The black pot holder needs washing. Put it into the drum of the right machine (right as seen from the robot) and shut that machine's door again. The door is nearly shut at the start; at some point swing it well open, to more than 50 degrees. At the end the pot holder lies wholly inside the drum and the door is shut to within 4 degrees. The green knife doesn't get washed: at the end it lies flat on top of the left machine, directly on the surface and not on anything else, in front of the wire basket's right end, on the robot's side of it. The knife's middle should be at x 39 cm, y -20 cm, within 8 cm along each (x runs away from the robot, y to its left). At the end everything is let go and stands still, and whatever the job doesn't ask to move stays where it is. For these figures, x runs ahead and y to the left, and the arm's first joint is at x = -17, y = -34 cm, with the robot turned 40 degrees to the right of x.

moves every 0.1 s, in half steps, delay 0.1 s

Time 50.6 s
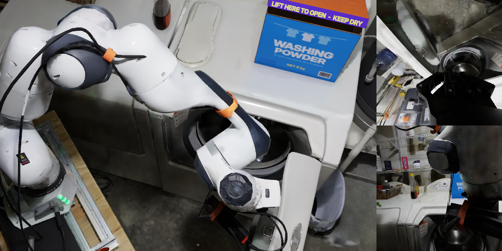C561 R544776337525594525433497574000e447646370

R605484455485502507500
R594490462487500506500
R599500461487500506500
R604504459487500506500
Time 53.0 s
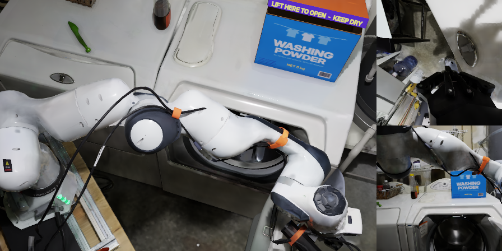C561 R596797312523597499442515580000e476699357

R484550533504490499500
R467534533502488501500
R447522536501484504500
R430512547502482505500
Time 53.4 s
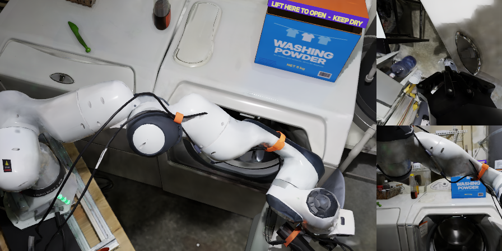C561 R594804313523597499441515579000e476700358

R420504556504482506500
R411504566506482508500
R404506572507484509500
R405508576507484509500
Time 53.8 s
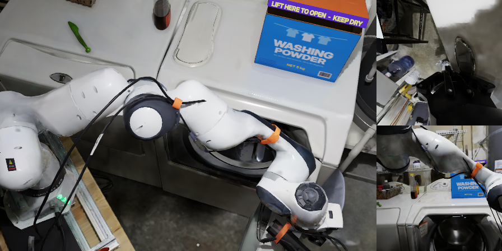C561 R585804317521598497436516575000e474693365

R410508578508484507500
R415506578506482506500
R421504578507482505500
R427502578505484504500
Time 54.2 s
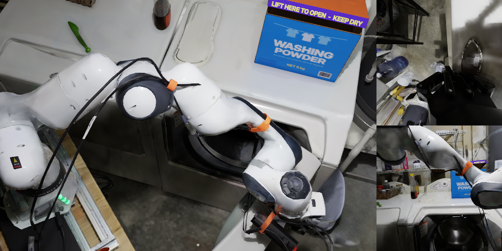C561 R573804325516599499431512571000e470685373

R435498581505484504500
R439498582505484504500
R444496584505484504500
R449496584505484504500
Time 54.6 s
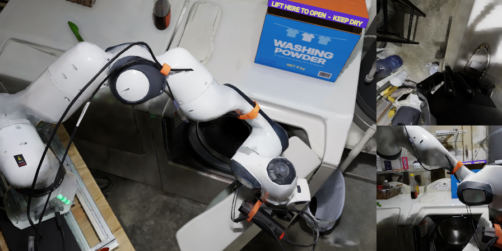C561 R563805335513599499427510567000e466679380

R453496585503484503500
R457496584503484503500
R463496586503484503500
R467496586502482505500
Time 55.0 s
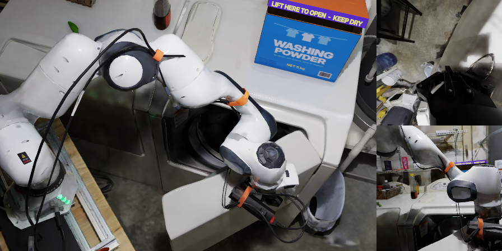C561 R556805346510600500423508564000e461675386

R473494588502484505500
R479494588502484505500
R485494590502486505500
R489494591502488505500
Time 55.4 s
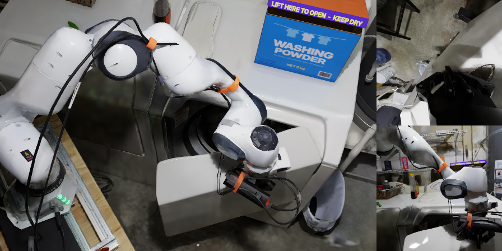C561 R551805357507600500418506558000e457673392

R493496591502488505500
R495496592502488505500
R499496587502490507500
R502496584504490508500
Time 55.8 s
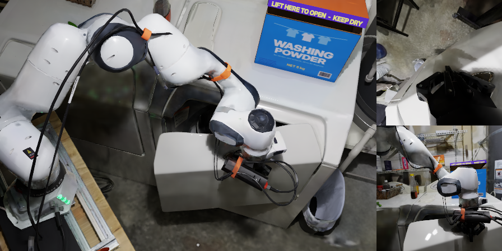C561 R549805369505600499415505553000e453672396

R509496575504490508500e499504504
R516496569504492506500
R519496560504492506500
R519496554506494506500
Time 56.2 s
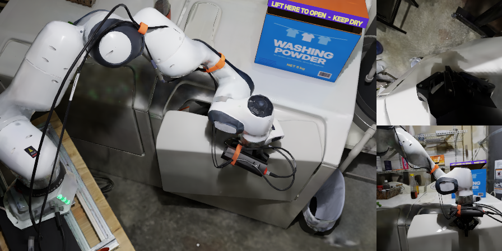C561 R548805378504600498413504549000e451672399

R517498542506496506500
R516500538504496506500
R517500536504496506500
R515502535502496505500
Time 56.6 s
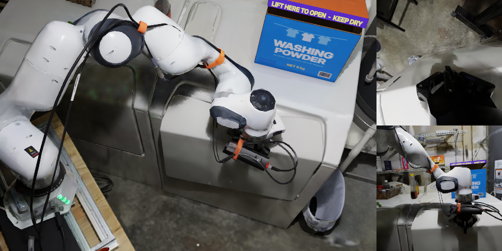C561 R549804383502600499412503548000e451672399

R517504536502496505500
R517506536502496505500
R516506531502496505500
R516508527502496505500
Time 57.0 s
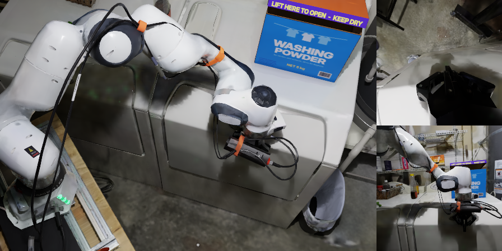C561 R549803386502600499412502547000e451672399

R517508525501496504500
R516510521
R517510519
R515512518
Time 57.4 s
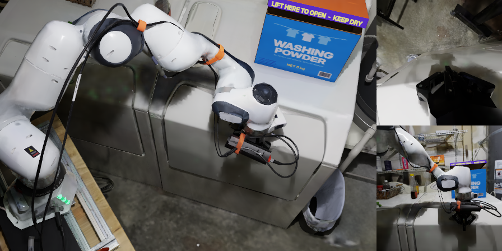C561 R549803387501600499411502546000e451672399

R514512515
R514510515
R514510515
R515508512
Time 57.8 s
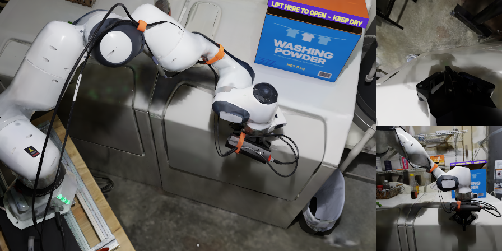C561 R549804388501600499411501546000e451673399

R514506507
R512502502
R509500499
R505496498
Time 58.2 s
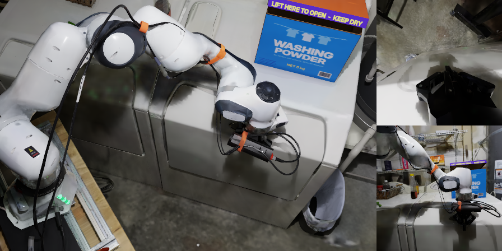C561 R551805389500600499411500545000e452675400

R501496498
R497496501
R495498502
R495498502
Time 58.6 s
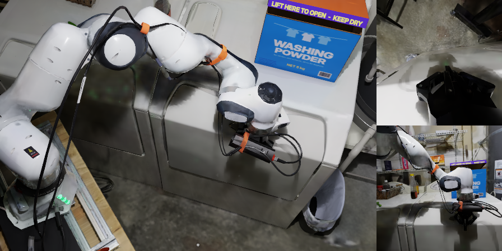C561 R552805389500600499411500545000e452676399

R495498502
R495498502
R495498502
R495498502
R495498502
R495498502
R496498501
R496496501
R496496501
R496496501
R496498499
R493462483
R489428466
R486392467500500500515
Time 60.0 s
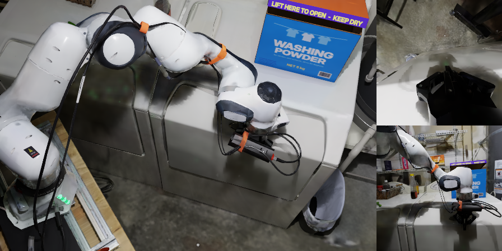C561 R551803388500600499411500545000e452674399

R483368477502500501515
R480360501504500501536
R480360520502500501526
R480366531502500501540
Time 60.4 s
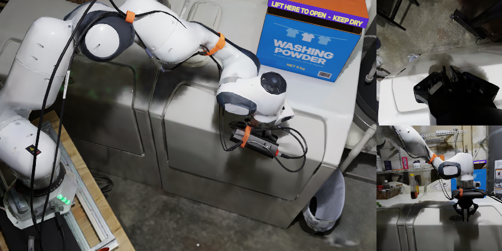C561 R550783386500600500410500545021e445662397

R483370536500502500540
R485372537500502500540
R488372534500504500540
R494408523500504500536
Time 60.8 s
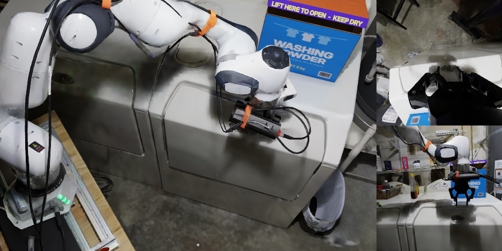C561 R547764391499600500410499544056e438653395

R498444512498504499527
R503476503498504499518
R505492498496504499509
R507496498
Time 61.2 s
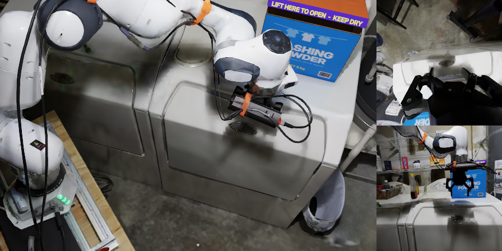C561 R546757393499600501410498544083e435649393

R509494499
R508494501
R508496501
R509498499
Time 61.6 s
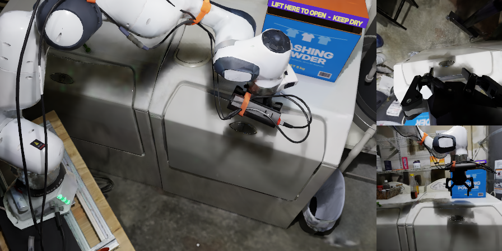C561 R546757393499600501411499545083e435649393

R507502498
R507502498
R507502498
R506500500
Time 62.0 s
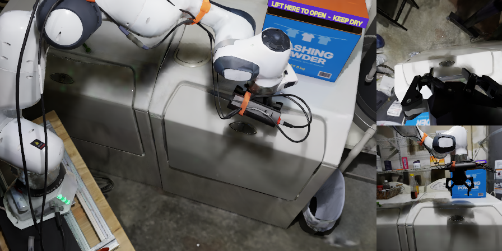C561 R546757393500600500411500546083e435649394

R506500502
hold
hold
hold
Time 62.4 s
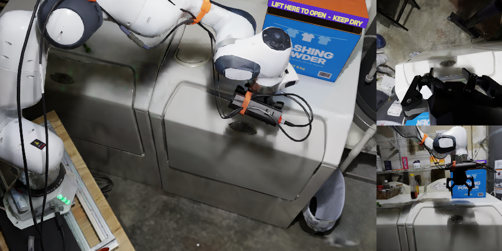C561 R547757393500600499411501545083e435650394

hold
hold
hold
hold
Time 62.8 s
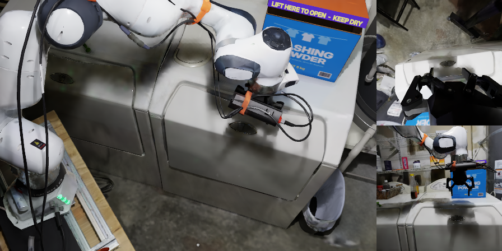C561 R547757393500600499411500545083e435650394

hold
hold
hold
hold
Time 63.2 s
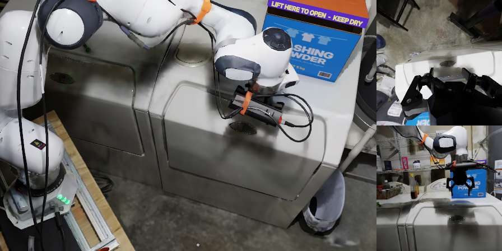C561 R547757393500600499411500546083e435650394

hold
hold
hold
hold
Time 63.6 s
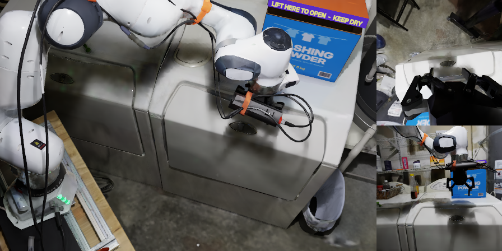C561 R547757393500600499411500546083e435650394

done
